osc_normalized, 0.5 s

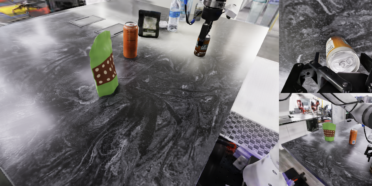R 443 -390 68, 0 0 -100, -15 99 0, 89. Camera 215 469 425, 43 -63 -65, -80 -60 5

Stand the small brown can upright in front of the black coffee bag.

[0.000, -0.001, 0.253, 0.000, 0.000, 0.000, -1.00]
